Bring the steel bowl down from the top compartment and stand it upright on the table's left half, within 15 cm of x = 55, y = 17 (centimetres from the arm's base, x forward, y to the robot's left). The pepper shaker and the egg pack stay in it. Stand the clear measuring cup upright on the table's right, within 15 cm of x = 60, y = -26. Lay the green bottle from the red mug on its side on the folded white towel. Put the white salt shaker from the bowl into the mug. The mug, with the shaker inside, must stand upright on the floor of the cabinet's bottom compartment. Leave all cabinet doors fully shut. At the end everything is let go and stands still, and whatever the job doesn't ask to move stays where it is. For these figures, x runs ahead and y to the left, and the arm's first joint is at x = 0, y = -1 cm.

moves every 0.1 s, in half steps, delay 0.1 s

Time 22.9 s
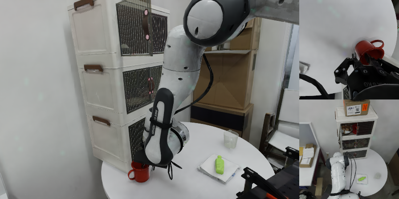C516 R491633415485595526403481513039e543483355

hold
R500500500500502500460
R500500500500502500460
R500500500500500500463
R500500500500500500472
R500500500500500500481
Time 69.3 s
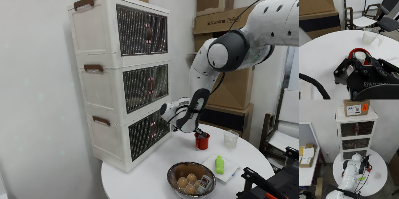C516 R577625476570562534543500410043e571501380

R500496500500500500506
R494456497503508508506
R490416493506516520500
R473416482510524533500
R463450469513530538500
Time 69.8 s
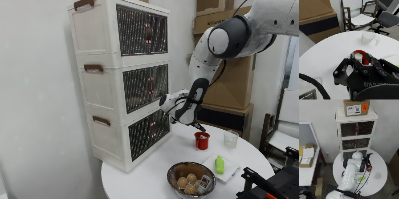C516 R574614476567568530534508406049e572491380

R453496462513530538500
R449502466514530540500
R448496468514530540500
R449498466514530540500
R448502465514530540500
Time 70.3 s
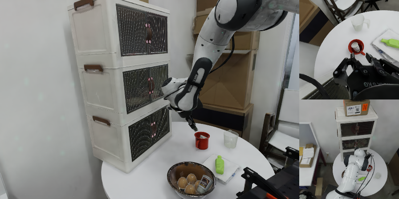C516 R561610468546586524499527404049e576474379

R448502465514530540500
R448498465514530540500
R446498466514530540500
R446500466514530540500
R450500468514532540500
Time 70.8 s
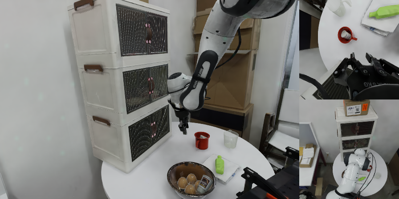C516 R545610460519594527460532414049e578466377

R449498469516532538500
R448496468516530538500
R445496468516530538500e442504470
R446500469516530538500
R441506483516530538500
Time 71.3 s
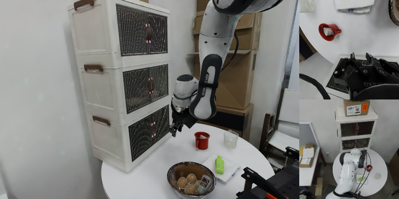C516 R531609452493592538427521435049e569465372

R432508492516530538500
R418518517516528535500
R411524541516528532500
R445518538510516518500
R486508514504502504500
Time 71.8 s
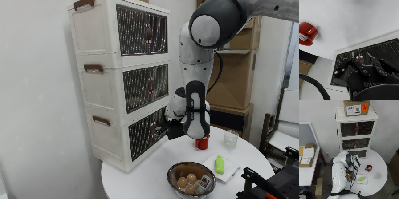C516 R511612454477582553409501459049e549479362

R511492503
R504494501
R499502496
R499504496
hold
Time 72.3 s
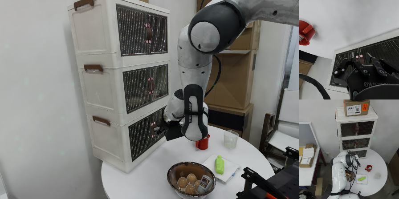C516 R510612455477581554409501459049e549482362

hold
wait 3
R485504541499502501538
R468508581499502501538
R479508583499500501534
R503506551499498501526
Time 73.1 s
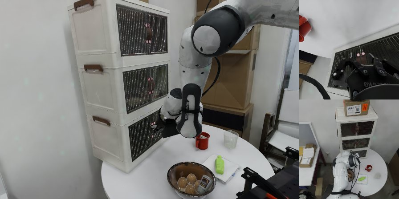C516 R507613464477581553409501460065e553485366

R510504524500502500517
R509498523501502499509
R511494508500504500500
R521496496500506500500
R544498470496512499500
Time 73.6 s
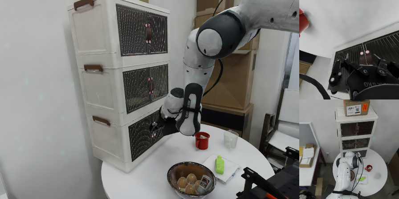C516 R508614468476581553408499460087e557487370

R559498452493518496500
R561496439492520494500
R552494439494520494500
R548494438496520496500
R545494435494520497500
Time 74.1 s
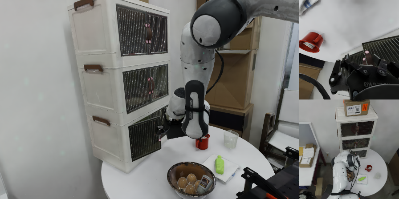C516 R518614454486585551403499474087e551479363

R514480449494498497500
R486464463496476496500
R483472486497482500500
R499494493
R500508494
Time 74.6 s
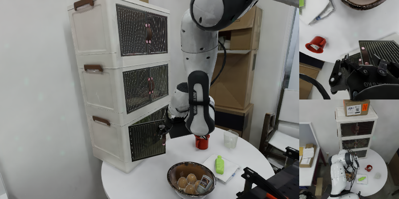C516 R519609445485587548405500469086e550470358

R496504496
hold
hold
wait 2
R497484500499486499500
R493466501497472500500
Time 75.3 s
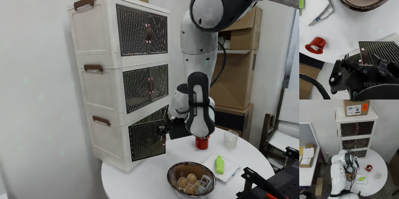C516 R519610444484587547405501467086e552470360

R492442506494456500500
R492436506496446499500
R487444507496444499500
R486472500493454499500
R487478507497466500500e644506562
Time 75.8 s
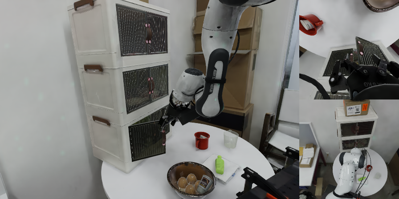C516 R516597444469588535427501432086e575459372

R486482511499464501500e644526553
R487488510499472501500
R483498506496466501500
R490496507500474500500
R487490513499466501500
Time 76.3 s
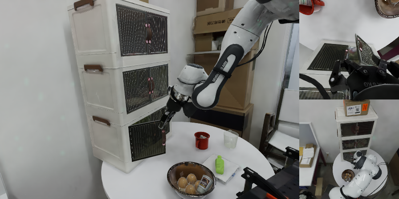C516 R513593447460589523450500413086e606465384

R484494510500450500500
R452496494496458501500
R439502479497472503500
R460508427499490499500
R507504411499506496500
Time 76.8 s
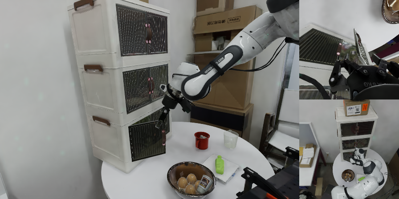C516 R504592443454589509480499402086e616475386

R545500401501514496500e470402470
R532498394500514494500e439400462
R497500395500516492500
R480498401500518492500
R476502408500516494500
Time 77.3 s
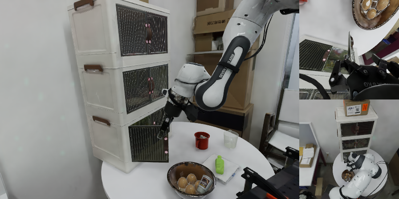C516 R507592417461591512469499405086e601456378

R486502446500510497500
R482504456500510497500
R490502467500508500500
R463498441500510500500
R442498428501518499500
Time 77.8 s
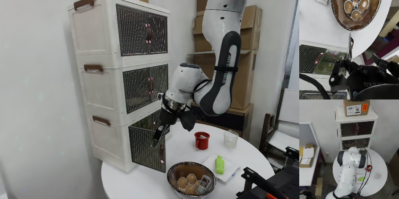C516 R502592401464592515459499409086e575446364

R474458466501516499500
R516414518503512500500
R578422592504518501500
R599470602504526501500
R572514572501530501500
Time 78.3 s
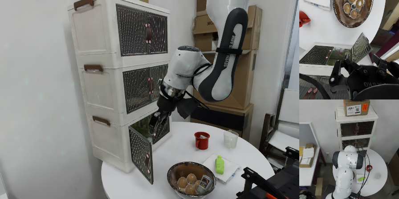C516 R506579406468592524444502417086e577436355

R561500583504532501500
R577486596507530501500
R588492596506530503500
R544496552504516501500
R501504510
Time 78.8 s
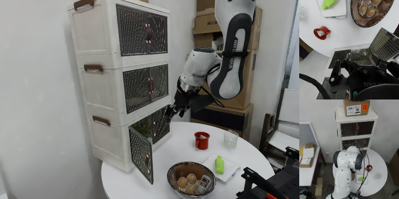C516 R526578428475590536424504435086e576437356

R489504494
hold
R504500504
hold
hold
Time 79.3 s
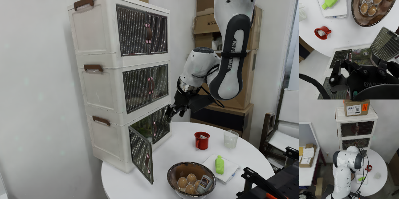C516 R525579428475590536424505436086e575438356

hold
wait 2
R503508503497504500500e499504504
R511528511496516499500e486516509
R524556527494530497500e466534514
R531582528494544494500e443552511
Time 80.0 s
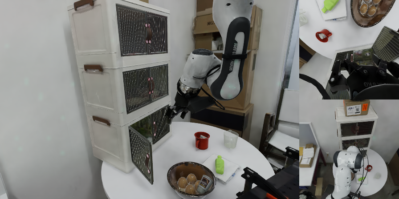C516 R527582430479591536418503443086e573441357

R540598531494554492500e431566510
R552600544499560490500e425578504
R565600548504564490500e424588500
R574596545510566490500e418600486
R568582545518564490500e415606472
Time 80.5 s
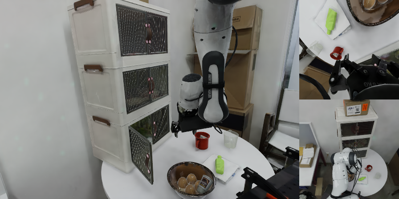C516 R543608440506592538401509494086e557460359

R567562549523560491500e428606468
R564546552528554494500e442602465
R551532548528546497500e453596462
R535520541530538499500e462586459
R524510532525532503500e472570463
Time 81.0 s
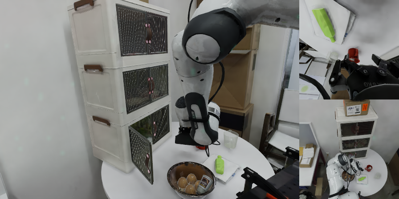C516 R558622452532581548411508546086e540486351

R516504524520522503500e482552470
R510500516511512500500e491530486
R506500506e499510496
R504498501
R506500500
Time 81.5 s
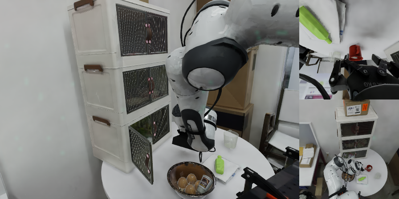C516 R560623457538575554418500558086e536496345

R504502496
R504502496
R504500499
R504500499
hold
hold
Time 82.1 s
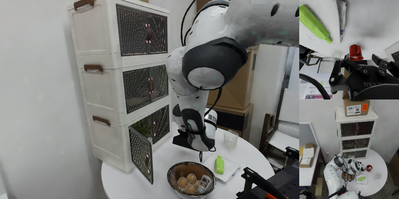C516 R561623457538575554418500558086e536496345

hold
hold
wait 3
R501510510499506501460
R504520518499512501460
R507536533499516501460
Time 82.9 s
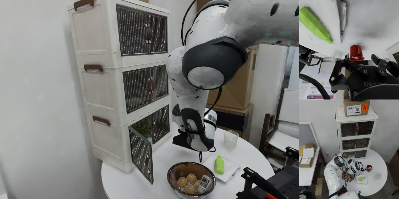C516 R562625458540576551421501562074e538498347

R513546538500516500465
R516552535500510500474
R517550531501502501483
R510528518501500501492
R501510507
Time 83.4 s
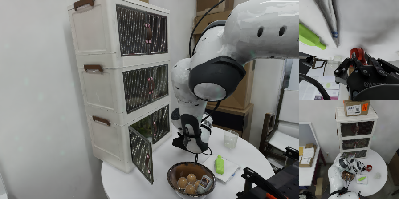C516 R566635465544576548426500567039e542505354

R494496500
R499498499
hold
hold
hold
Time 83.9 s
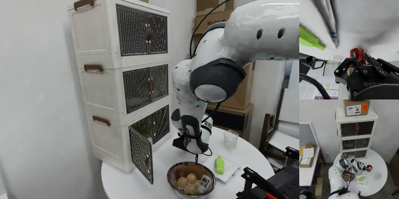C516 R566635465544576548426500568039e543506354

hold
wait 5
R500500500500500500460
R500500500500500500460
R500500500500500500464
R500500500500500500472
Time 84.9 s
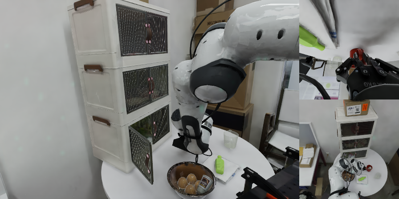C516 R566635465544576548426500567023e543507354

R500500500500500500481
R500500500500500500486
R500500500500500500486
R500500500500500500486
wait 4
R499476499
R496452499500498500490
R483432486497482500490
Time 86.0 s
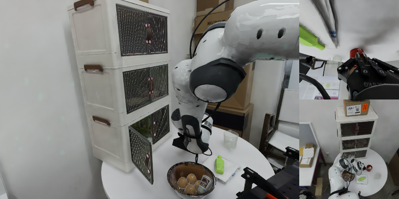C516 R565633466543576548426500567013e542505354

R470430470496468501490
R467456459497462503490
R469476460497460500490
R466490466496460501490
R465488468493460504490
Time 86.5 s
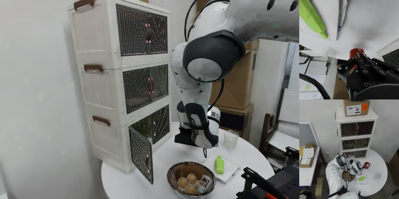C516 R557622459526578557409501541013e539492350

R466486466490460504490
R466488466489462503490
R465490468490462501490
R460490466490460501490
R463488466493460501490
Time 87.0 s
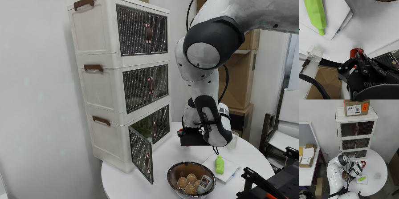C516 R546620450504583556400501504013e542486353

R463488466496460501490
R460488469499460501490
R456488470499462501490
R453486476497462500490
R452482480496460499490
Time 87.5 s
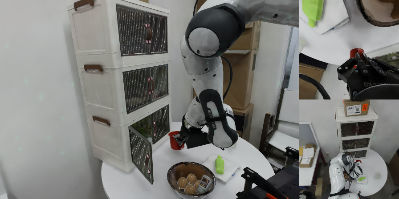C516 R535618441483585550406501467013e546482358

R446486483496460499490
R435490483497462500490
R421484495501462504490
R417482502504462504490e540492534
R451488504501478504490e534492528
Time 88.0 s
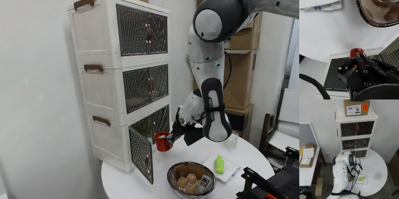C516 R518614438466585540424501435013e554476366

R487494504
R504498499
R493496496
R496496499
R499496501
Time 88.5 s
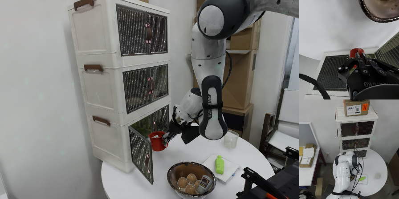C516 R514614438463585538428499431013e558476369

hold
hold
hold
hold
hold
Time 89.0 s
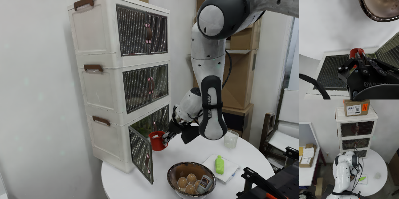C516 R514613438463585538428500431013e558476369

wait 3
R482502510
R466504520499500496490
R442506536504500501490
R432506543510500510490
R432516540511500511490
R432518540510500510490e490558504
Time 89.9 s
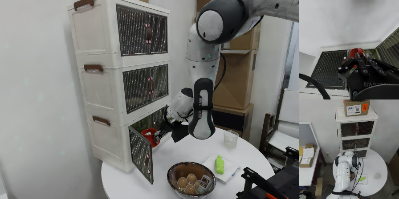C516 R502613445460582541428500431013e558480369

R434506547509500508490e506546511
R441508548506500506490
R445516544504500504490
R441518543504500504490
R455534531
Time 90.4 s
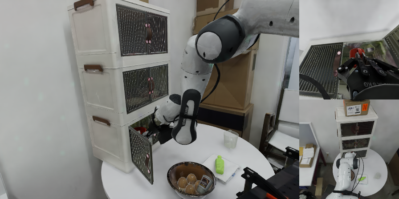C516 R486616455456577547428501431013e558494371

R470550524503500503490
R487560513
R492562509
R493544507
R494528508
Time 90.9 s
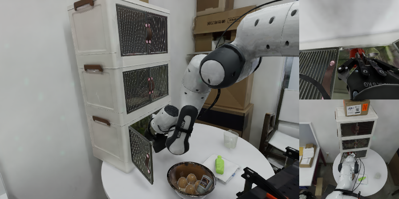C516 R481629459455576548428501431013e561511372

R499516504
R499514501
R499506501
hold
hold
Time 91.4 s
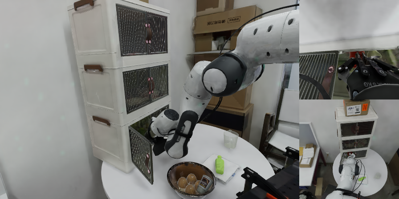C516 R481632460455575548428501431013e563517372

hold
R500502500500498500516
R501502499497498500516
R520474483497500500516
R537448466500500500509
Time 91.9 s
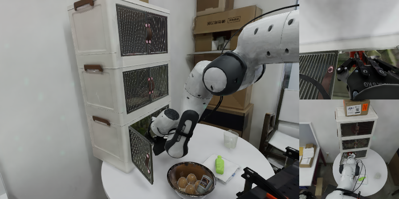C516 R481632459454576547428500430025e563514372

R549428448497500497500
R551432443496500493500
R562440443491496492500
R572438445489494489500
R575436442486492486500
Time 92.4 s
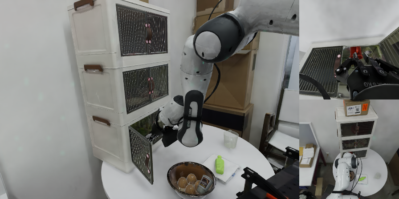C516 R494615448457579544430501429030e557487369

R572434442484494484500
R572440439484494484500e571386508
R571440438484492487500e588392508
R544464462490494493500
R516490487
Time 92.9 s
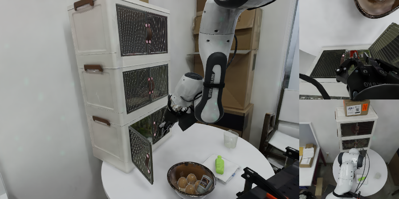C516 R512599435464588532434500425030e569460370

R489512497
R489510492
hold
hold
R499500496
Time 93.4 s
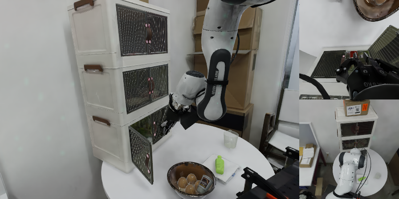C516 R512599434465589531434500425030e572458371

hold
hold
hold
hold
R503494475499500499540
R507490448499500499540
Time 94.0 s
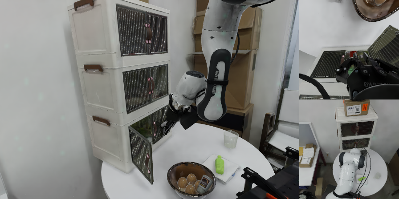C516 R512599433465589530435500424031e571457369

R508482415497502497540
R508480401499502496540
R511478398497500494537
R514478401499500496528
R501482405499502496520
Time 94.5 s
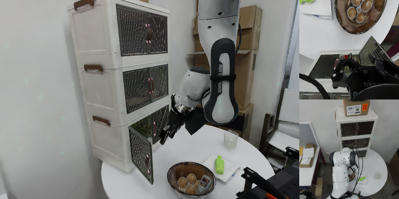C516 R514595409468591527435500424071e561448354

R486486404500502497511
R459492408
R447494420e470488434
R435498495e493502490
R431498564
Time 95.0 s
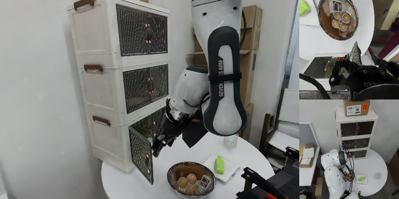C516 R505592386470591527434500424086e554443339

R479498612
R530506598
R564510569
R564502575
R562500588
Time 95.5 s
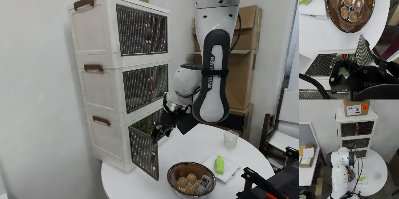C516 R509592408470591527434501425086e564445353

R557502593
R538504603501498504500
R523506605504496507500
R503506607507498510500
R492506610509500511500
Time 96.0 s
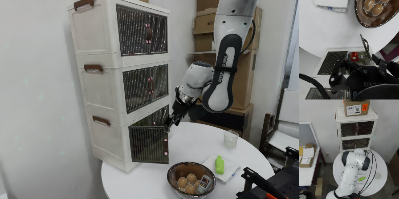C516 R521592434467590529435501424086e583451371

R473506609509498511500
R463506608509498511500e561578555
R449504605509500511500
R441506599509500511500
R439506569507500510500
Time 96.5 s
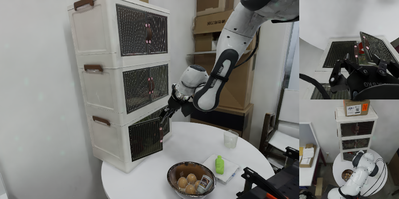C516 R513592462458583536435501424086e597467383

R451506550506500508500
R472502528
R479502521
R487502513
R490502510
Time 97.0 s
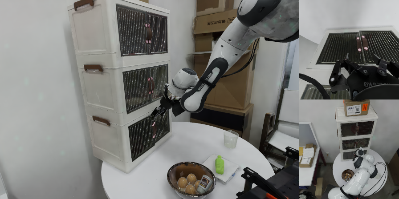C516 R504592471454580539436501423086e597478387

R496504504
R497504503
hold
hold
hold
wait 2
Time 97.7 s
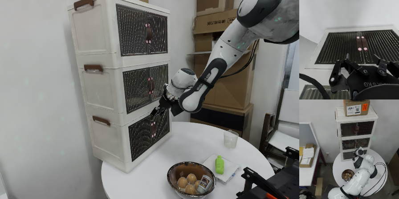C516 R503592472454580539436500423086e597479387

hold
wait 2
R520496486
R540492472
R575472447
R589454433
